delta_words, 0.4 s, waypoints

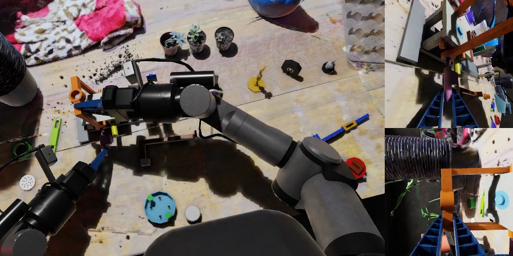R -257 693 275, -99 16 5, 16 99 4, 16. L -228 804 195, 42 40 81, 56 -82 12, 13. Camera 841, 0 95 31, 100 0 0

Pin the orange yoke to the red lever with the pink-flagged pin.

R right 0 close 16 L left 2 down 1 away 10 tipaway 0 close 13
